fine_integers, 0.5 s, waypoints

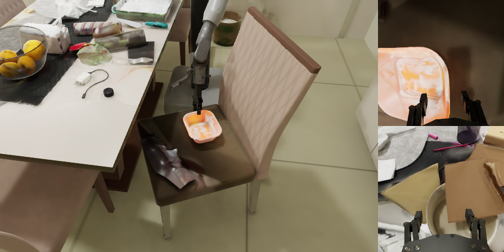R 461 -217 143, 79 13 -60, 15 -99 -1, 72. L -60 586 -254, -1 44 -90, 40 -82 -40, 57. Camera -183 1629 710, 11 -69 -72, -99 -15 -1
46074,-21729,14305,-27360,-1996,-13582,7240,-5973,58556,-25437,-26366,-5567,-1087,5676

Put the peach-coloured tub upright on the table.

46074,-21729,14305,-27360,-1996,-13582,7240,-5835,59411,-27565,-26423,-5564,-1044,4887
